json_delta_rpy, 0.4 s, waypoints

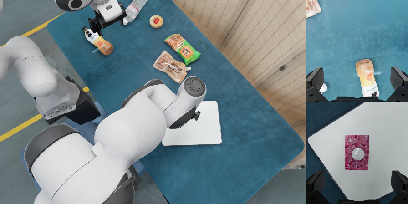R 405 -171 136, 0 0 -100, 45 -89 0, 85. L 331 245 323, 1 1 -100, -100 2 -1, 85. Camera 172 -295 1089, 16 24 -96, 83 -56 0

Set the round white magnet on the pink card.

{"done": true}
